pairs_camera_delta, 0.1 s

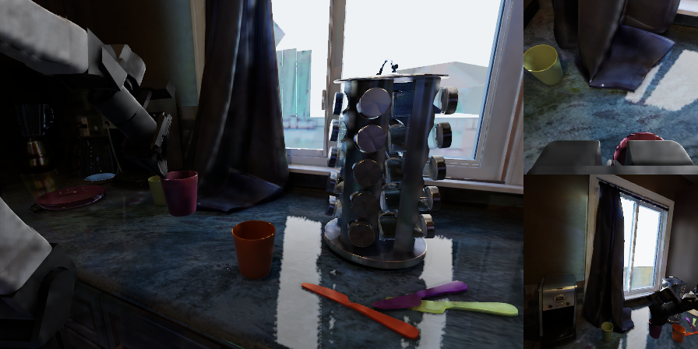R -210 -2 562, 23 48 85, 97 -1 -26, 1. Camera 297, -2 -97 -26

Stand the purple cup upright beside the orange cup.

position x=+27 y=+40 z=-24 rotation rx=+0.2 ry=+6.6 rz=+1.8 grip=-1
